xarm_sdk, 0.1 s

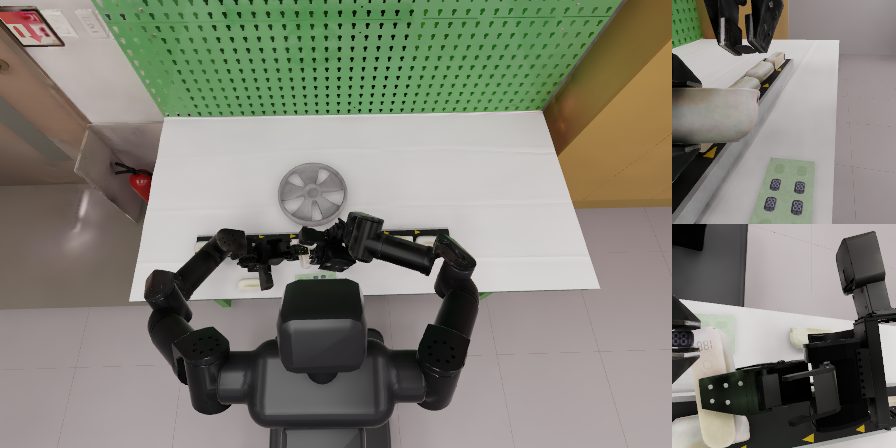R 385 44 197, -11 50 -86, 99 7 -8, 12. L 427 87 144, 15 -86 -50, -9 49 -87, 39. Camera -23 -20 1427, 40 -1 -92, 0 -100 1
right.set_servo_cartesian([384.5, 43.8, 197.3, -174.6, -30.1, 91.4])
right.set_gripper_position(95)
left.set_servo_cartesian([427.0, 87.4, 143.8, -119.7, -0.5, -170.0])
left.set_gripper_position(315)

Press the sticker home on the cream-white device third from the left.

right.set_servo_cartesian([390.2, 41.1, 201.6, -179.4, -30.4, 99.4])
right.set_gripper_position(0)
left.set_servo_cartesian([426.9, 87.4, 143.7, -119.8, -0.6, -170.0])
left.set_gripper_position(0)
